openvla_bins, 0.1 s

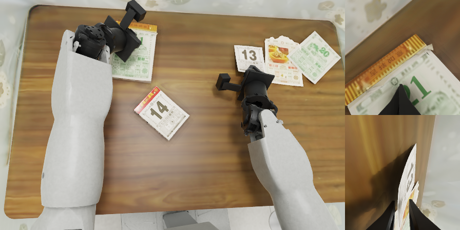R 240 -134 686, 16 -70 70, 13 -68 -72, 17. L -114 -228 665, 33 -38 87, 72 69 3, 0. Camera 634, 12 -23 -97

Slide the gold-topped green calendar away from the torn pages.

127 131 130 120 123 128 78 119 129 127 129 126 122 0
